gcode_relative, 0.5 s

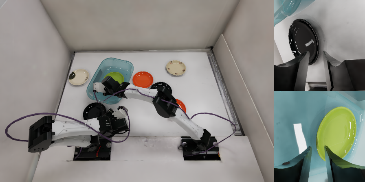R 367 222 42, 51 49 -71, 82 -4 56, 28. L 147 238 59, 74 15 -65, -40 -68 -62, 28. Camera -167 45 906, 51 1 -86, 0 -100 -1

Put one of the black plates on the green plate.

T1 G91 G1 X-17.5 Y-21.9 Z67.9 A0.3 B0.3 C0.2 S27.7
T2 G91 G1 X5.9 Y9.4 Z-16.4 A0.1 B0.1 C-0.5 S27.8
